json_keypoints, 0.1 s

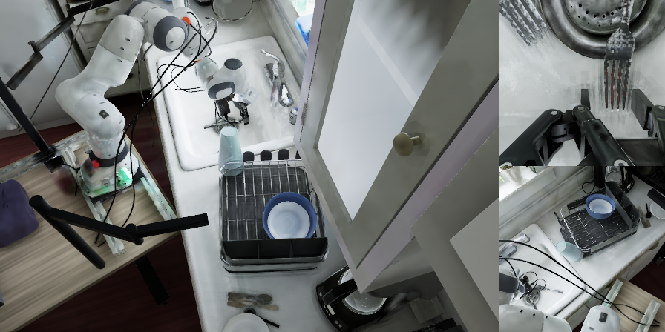R 583 23 -168, 11 -4 -99, 34 94 0, 45. Camera -38 -923 1201, 30 44 -84, 82 -57 0
{"arm": {"points": [569.3, 28.7, -48.8, 571.9, -7.2, -167.8, 594.0, 54.0, -168.0]}}

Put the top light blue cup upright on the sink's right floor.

{"arm": {"points": [567.8, 27.2, -20.1, 569.7, -7.3, -139.5, 592.2, 53.3, -139.1]}}
